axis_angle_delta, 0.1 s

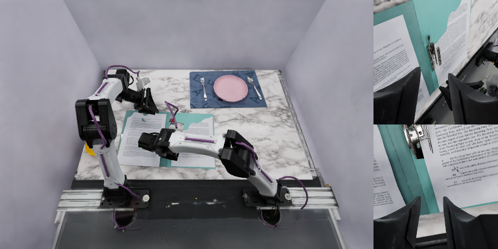R 193 112 48, 44 -10 -89, -27 -96 -3, 33. L 388 196 117, 8 -75 -66, -17 -66 73, 39. Camera -108 44 852, 49 -1 -87, -1 -100 0

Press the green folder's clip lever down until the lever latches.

right position: 0.6 0.0 2.0; rotation: 0.17 -0.72 -0.68 17.4; gripper: 3.4
left position: 0.0 0.0 0.0; gripper: 4.0
